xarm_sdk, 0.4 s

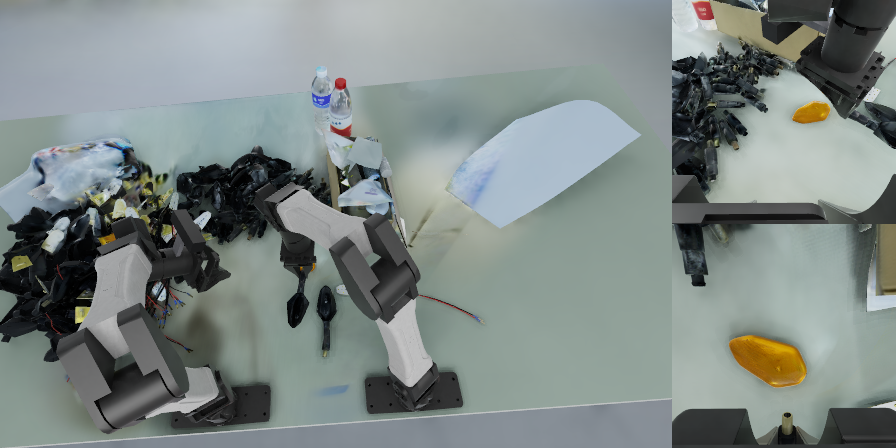R 268 25 47, 6 -7 -100, -12 -99 6, 14. L 277 208 101, 43 -68 -59, -84 -54 1, 56. Camera -97 -44 844, 53 -2 -85, -6 -100 -2
right.set_servo_cartesian([268.2, 24.8, 47.2, 176.6, -4.0, -6.7])
right.set_gripper_position(161)
left.set_servo_cartesian([276.6, 207.6, 101.5, 179.4, -54.0, -56.9])
left.set_gripper_position(647)

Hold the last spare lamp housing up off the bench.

right.set_servo_cartesian([239.6, -4.3, 62.7, 179.6, -5.8, 40.8])
right.set_gripper_position(0)
left.set_servo_cartesian([303.8, 285.3, 80.5, 178.5, -41.1, -25.2])
left.set_gripper_position(29)
